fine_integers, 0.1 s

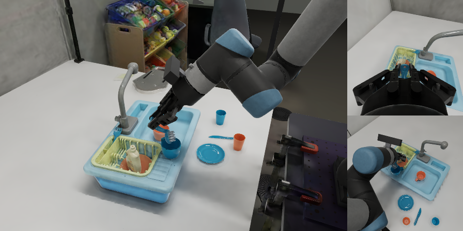R 541 57 230, 62 23 -75, 34 -94 0, 25. Camera 282 541 642, 31 -75 -59, -92 -39 0
54071,5651,23038,-27831,-4916,-10541,2499

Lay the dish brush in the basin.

54068,5443,25320,-27830,-4933,-10633,0
